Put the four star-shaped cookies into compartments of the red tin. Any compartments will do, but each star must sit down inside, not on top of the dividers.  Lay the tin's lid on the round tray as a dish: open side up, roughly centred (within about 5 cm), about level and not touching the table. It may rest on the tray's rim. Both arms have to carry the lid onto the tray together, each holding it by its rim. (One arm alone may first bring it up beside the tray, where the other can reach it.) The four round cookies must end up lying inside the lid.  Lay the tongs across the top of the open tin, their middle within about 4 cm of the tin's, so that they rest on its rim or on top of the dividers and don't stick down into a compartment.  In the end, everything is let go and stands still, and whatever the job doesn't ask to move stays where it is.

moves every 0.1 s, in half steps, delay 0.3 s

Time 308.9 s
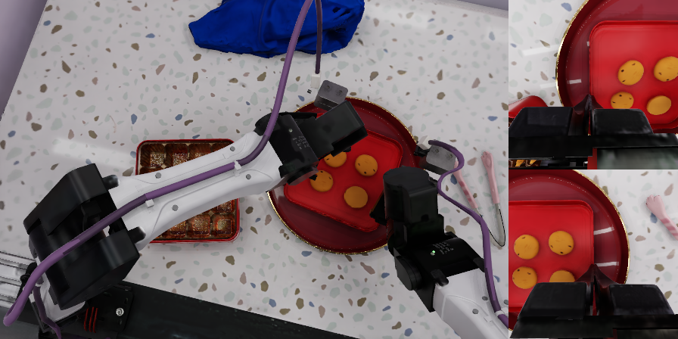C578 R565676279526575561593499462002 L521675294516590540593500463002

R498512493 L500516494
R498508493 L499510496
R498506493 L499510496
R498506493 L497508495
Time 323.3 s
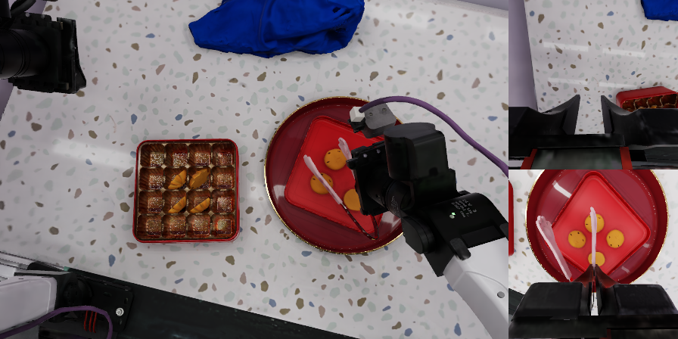C578 R543662281482587546594502535005 L428643319506587549599500488039

R409458525513492504495
R407458524513492504495
R406458526513492504495
R403458523513490504495
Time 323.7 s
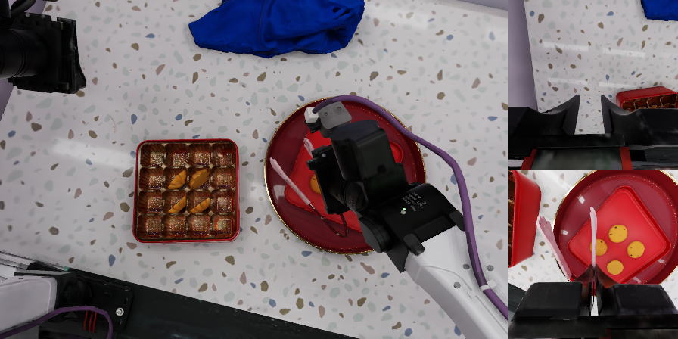C578 R529662281479587545591501541005 L428643319506587549599500488039

R404460521511490503495
R406460520511490503495
R407462518511490503495
R408462514510490503495
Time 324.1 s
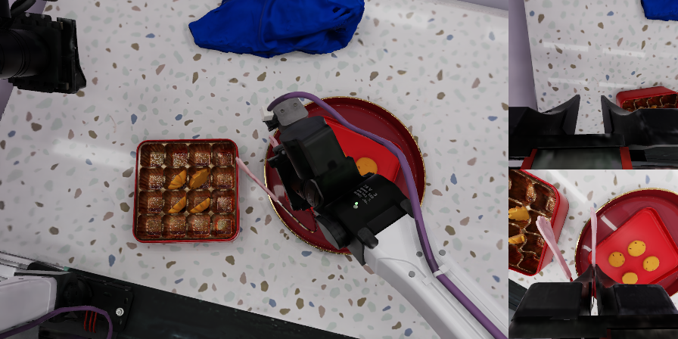C578 R515661283475586544588501547005 L428643319506587549599500488039

R411464513510490503495
R407464512509490505495
R407464512509490505495
R409464510508490502495
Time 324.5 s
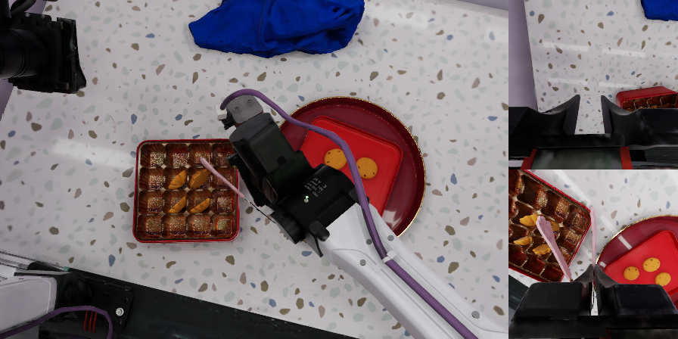C578 R500661285471585544584501554005 L428643319506587549599500488039

R414464510508492502495
R425466507508494502495
R440468505508496502495
R452468506508496502495
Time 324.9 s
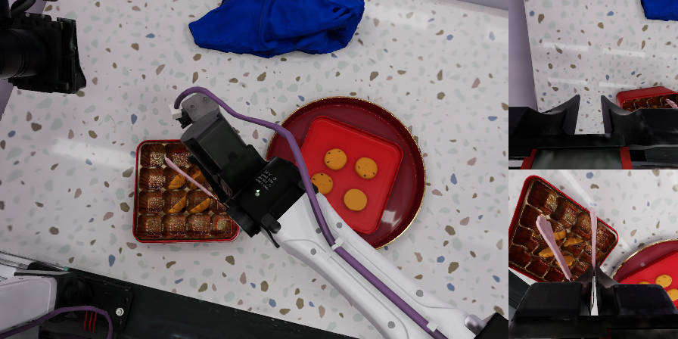C578 R486662286468585542581501559005 L428643319506587549599500488039

R460466507508498502495
R467466507508498502495
R469468505508500502495
R474470505508500502495
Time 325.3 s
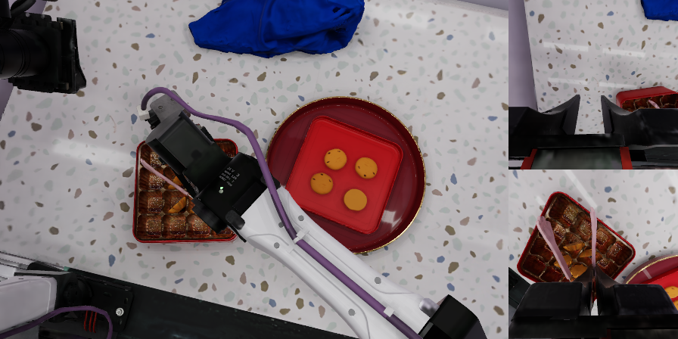C578 R478663286467585541579501561005 L428643319506587549599500488039

R474472505508500502495
R475472505507500504495
R474470505509502505495
R477466506509502505495
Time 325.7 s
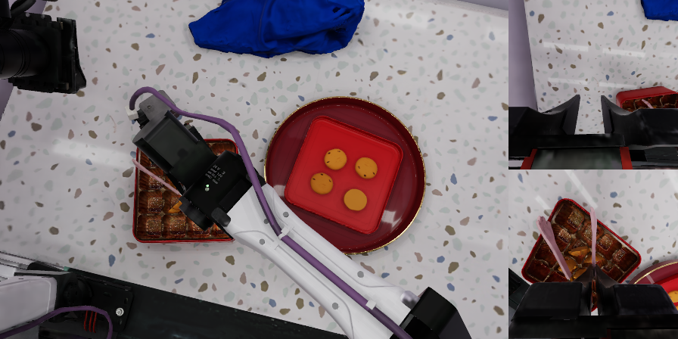C578 R475664286467585541579501562005 L428643319506587549599500488039

R479460506509502505495
R483458507511500505495
R488458507509500505495
R488460505509500505495
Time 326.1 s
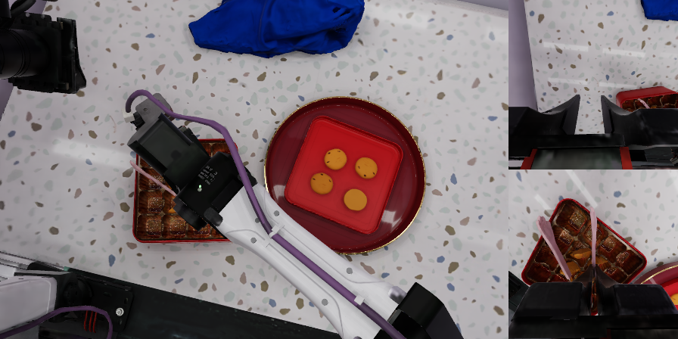C578 R473666286467585540579501562005 L428643319506587549599500488039

R488458505509500505495
R490462505509500505495
R493468504507500504495
R498476501
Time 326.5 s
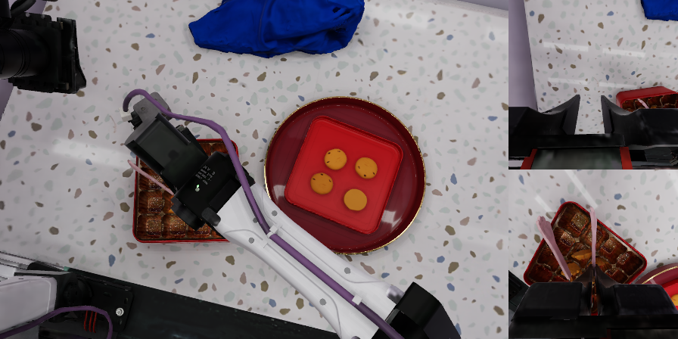C578 R472665287467585541579501562005 L428643319506587549599500488039

R499478502
R499480502
R500482500
R500484500
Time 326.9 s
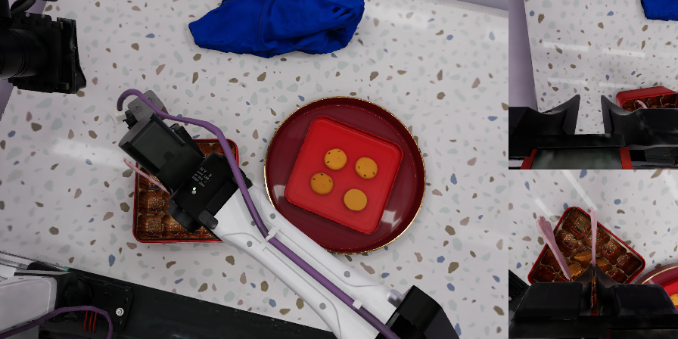C578 R471663287467584543579500562005 L428643319506587549599500488039

R500486500
R500490500
R500496500
hold
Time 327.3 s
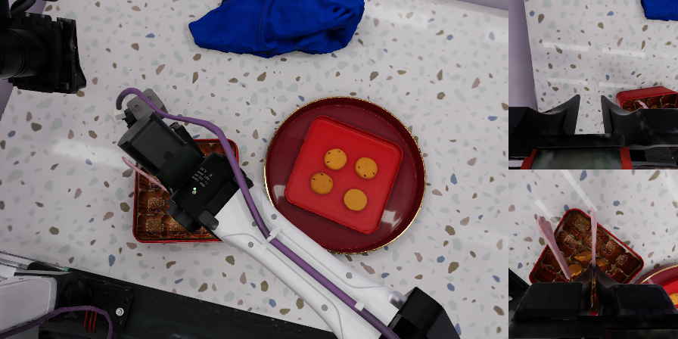C578 R471661287466583544579500561005 L428643319506587549599500488039

hold
hold
hold
hold
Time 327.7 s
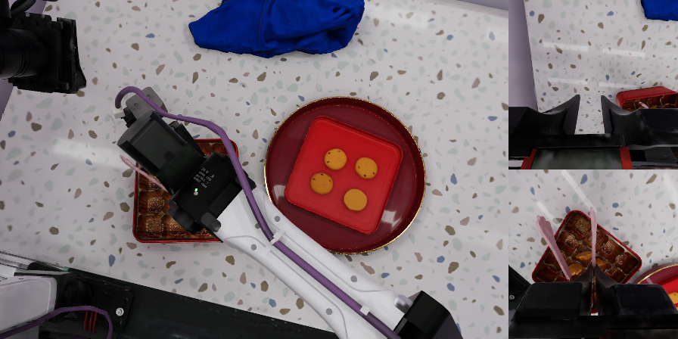C578 R471660287465583544579500561005 L428643319506587549599500488039

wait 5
R499512502
R498520506
R498526508
R498528508
R496534507
R496540507
R498542508
R501548504
R501552502
R503550503
R503544503
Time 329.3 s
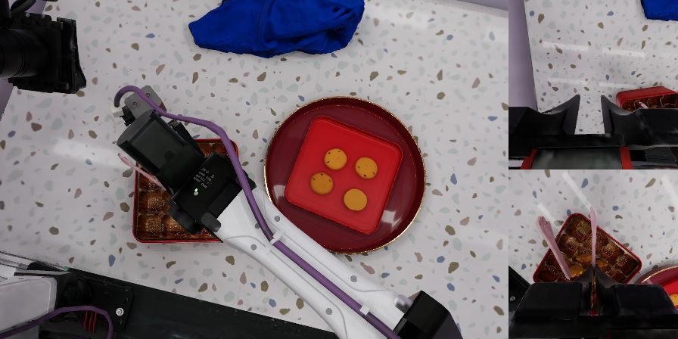C578 R470660288464582545579500561005 L428643319506587549599500488039

R501542502
R503544503
R503544503
R504540501495500496495
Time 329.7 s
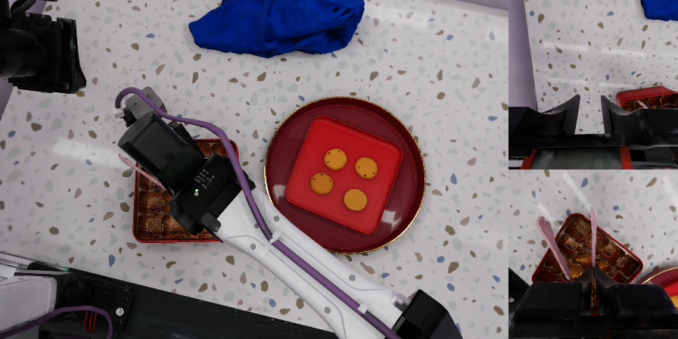C578 R470661288464582545579500561005 L428643319506587549599500488039

R502532501
R500522500
R500508500
hold
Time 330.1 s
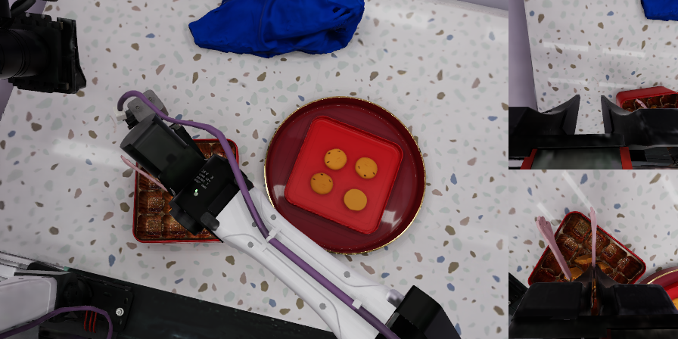C578 R470665288465583544579500561005 L428643319506587549599500488039

R500496500
hold
hold
hold
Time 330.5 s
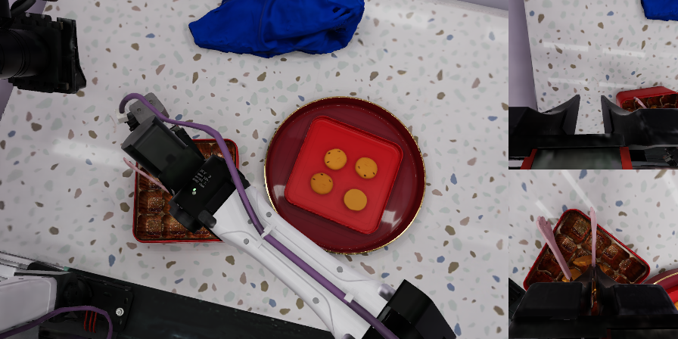C578 R470667288465583544579500562005 L428643319506587549599500488039

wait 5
R500498500500500500515
R500498500500500500515
R500480500500500500514
R501460498
R501436498
R500410500
R506388495502500501520
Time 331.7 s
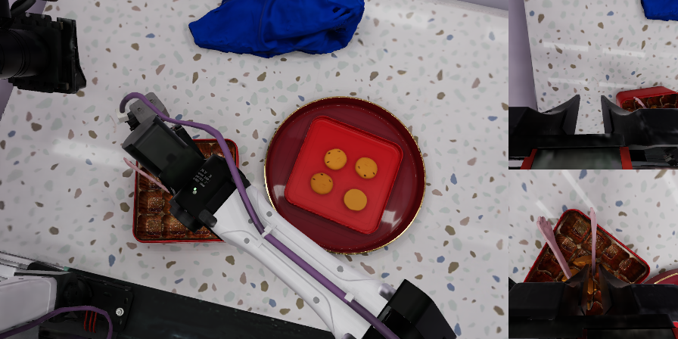C578 R471667288466583543579500562019 L428643319506587549599500488039

R515380486501500498520
R535396469497500495514
R549412456495500494500
R544442459495500494500
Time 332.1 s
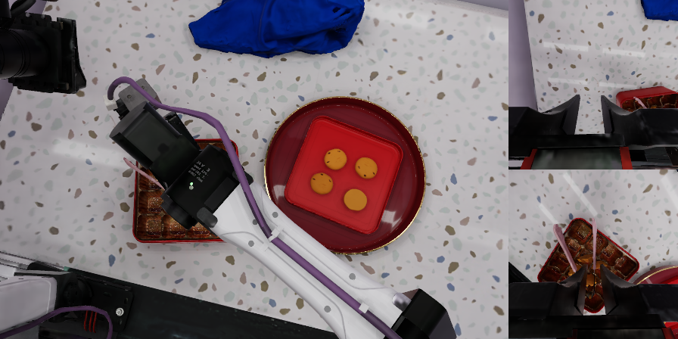C578 R469653289464581545579501562038 L428643319506587549599500488039

R532454470
R519470479
R515488484
R513492485
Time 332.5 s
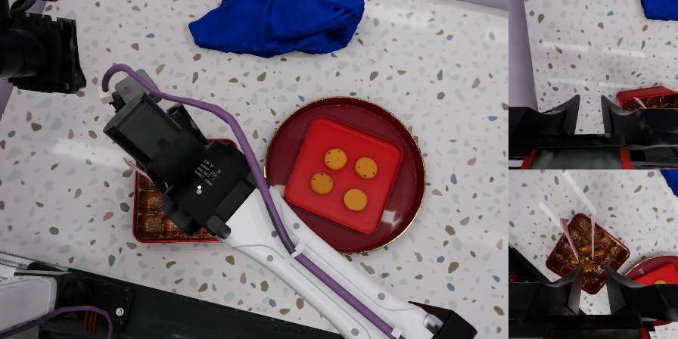C578 R473643286464582545579501562039 L428643319506587549599500488039

R512490487
R510486488
R507484492
R504486495
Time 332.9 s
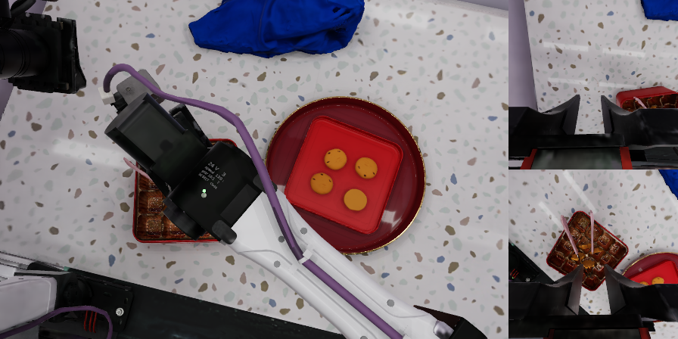C578 R474644285466583544579500562039 L428643319506587549599500488039

R502492501
hold
R499504502
R498504501
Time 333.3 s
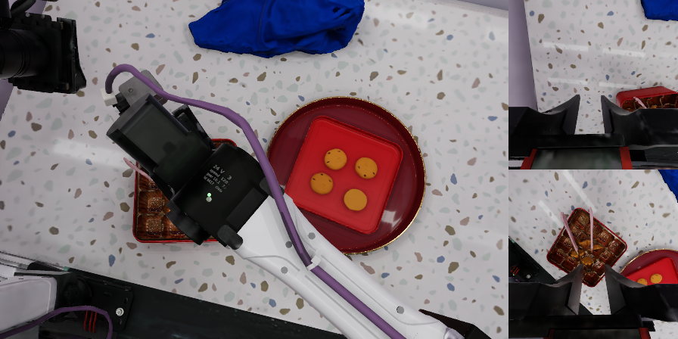C578 R475641284465583544579500562039 L428643319506587549599500488039

R498504501
R498504501
R499504502
R499504502
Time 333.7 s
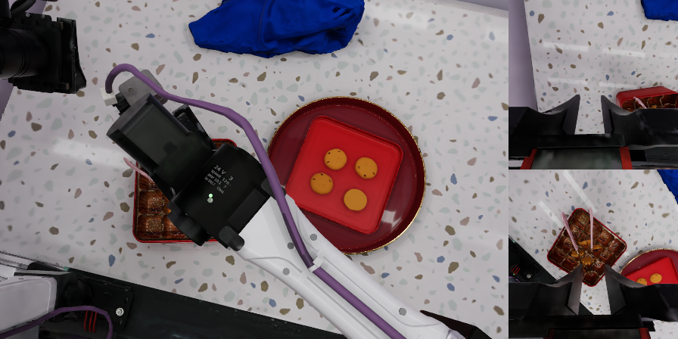C578 R475641284465583544579500562039 L428643319506587549599500488039

R499504502
R499504502
R498504501
R499504502
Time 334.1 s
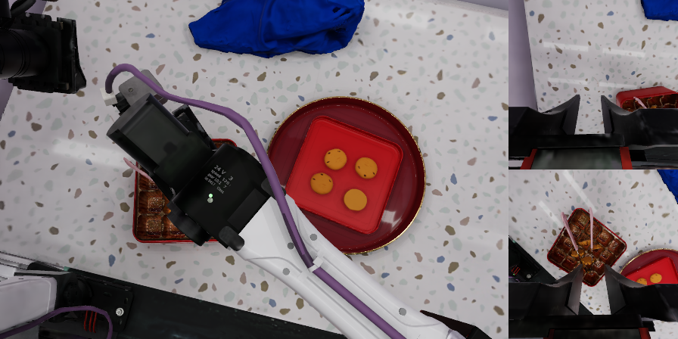C578 R475641284465583544579500562039 L428643319506587549599500488039

R499504502
R499504502
R498504501
R498504501
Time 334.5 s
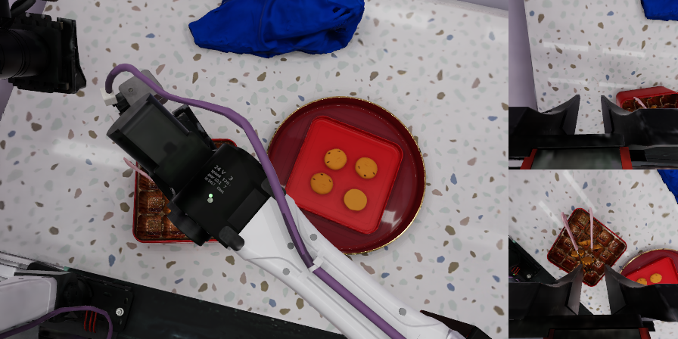C578 R475641284465583544579500562039 L428643319506587549599500488039

R499504502
R499504502
R499504502
done
